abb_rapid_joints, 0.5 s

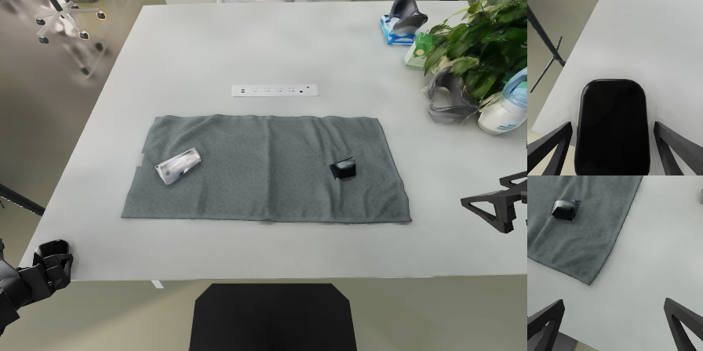R joints 23 42 -26 -114 -54 26 68, 402 -387 162, 52 24 -82, 42 -91 0, 99. L joints -42 -29 25 102 42 4 -32, 295 497 23, 61 21 -76, 34 -94 1, 82. Torso joints 64. Base. Camera 215 27 557, 49 1 -87, 0 -100 -1
T_ROB_R: MoveAbsJ [22.8,42.4,-25.9,-113.6,-53.5,25.8,67.6], vmax, fine, tool0;
T_ROB_R: g_MoveTo 98.9;
T_ROB_L: MoveAbsJ [-42.0,-29.3,25.0,102.4,42.0,3.8,-31.8], vmax, fine, tool0;
T_ROB_L: g_MoveTo 81.7;
Set_torso [64.1];
Set_base [0.0,0.0,0.0];

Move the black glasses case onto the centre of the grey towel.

T_ROB_L: MoveAbsJ [-41.7,-29.5,24.8,102.1,41.7,3.8,-31.7], vmax, fine, tool0;
T_ROB_L: g_MoveTo 55.3;
